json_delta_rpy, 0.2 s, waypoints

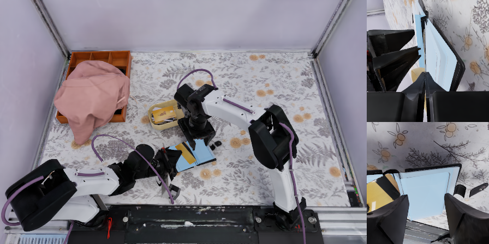R 256 -30 56, -1 9 -100, 44 -89 -9, 49. L 208 40 73, 31 -83 -46, -23 40 -89, 0. Camera -173 8 964, 50 2 -87, 1 -100 -2

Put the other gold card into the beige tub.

{"right": {"position": {"x": 11.1, "y": -17.3, "z": -12.7}, "rotation": {"roll": -1.7, "pitch": 0.9, "yaw": -1.6}, "grip": 0.08}, "left": {"position": {"x": 12.4, "y": -22.1, "z": -12.0}, "rotation": {"roll": 1.1, "pitch": -2.0, "yaw": 1.1}}}
